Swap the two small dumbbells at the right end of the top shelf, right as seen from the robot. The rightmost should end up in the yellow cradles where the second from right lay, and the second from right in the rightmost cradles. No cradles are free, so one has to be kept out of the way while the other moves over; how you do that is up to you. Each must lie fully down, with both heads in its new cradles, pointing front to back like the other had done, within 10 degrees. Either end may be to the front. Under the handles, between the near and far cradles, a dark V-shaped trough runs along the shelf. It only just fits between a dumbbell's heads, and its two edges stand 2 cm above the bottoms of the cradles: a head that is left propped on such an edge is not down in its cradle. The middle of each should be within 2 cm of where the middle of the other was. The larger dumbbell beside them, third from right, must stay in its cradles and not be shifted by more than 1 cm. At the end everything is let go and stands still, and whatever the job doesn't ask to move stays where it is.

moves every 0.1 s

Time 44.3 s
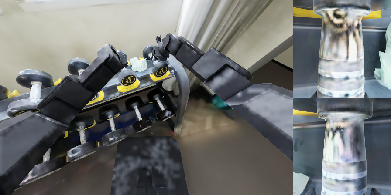C559 R516596385456586526587534536038e584556309 L466594363513585550586465537032e415572289

R500499500500500500460
R499499500500500500469
R499499500500500500469
R499499500500499500469
R497490502501499501490
R495482504502499501490
R496483504
R496488502
R496488502
R496488502
R496487502
R496488502
R495488502
R496488502
R496488502
R496488502
R496487502
R496488502
R496488502
R496488502
R496488502
R495488502
R495488502
R495487502
R496488502
R495488502
R496488502
R496488502
R496488502
R496488502
R495488502
R495488502
R496488502
R496488502
R496488502
R495488502
R495488502
R495487502
R496488502
R495488502
R496488502
R496488502
R495487502
R495484504
R494481506502499502490
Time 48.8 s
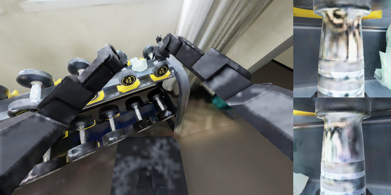C559 R516596385456586526587534536032e584556309 L466594363513585550586465537032e415572289

R494476508503499502490
R495472509504499502490
R493467511505499502490
R491462512506499503490
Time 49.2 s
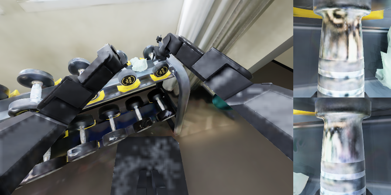C559 R517596385456586525587534536032e584555309 L466594363513585550586465537032e415572289

R490456514508498503490
R488450516509498504490
R486445517510498505490
R485439519511498505490
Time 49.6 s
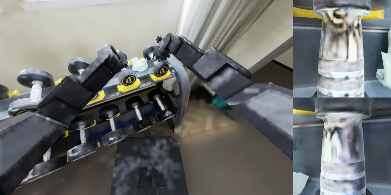C559 R517595385456587524587534536032e584555310 L466594363513585550586465537032e415572289

R483433521512498506490
R483434521512498506490
R481428521513497506490
R480429520513497506490
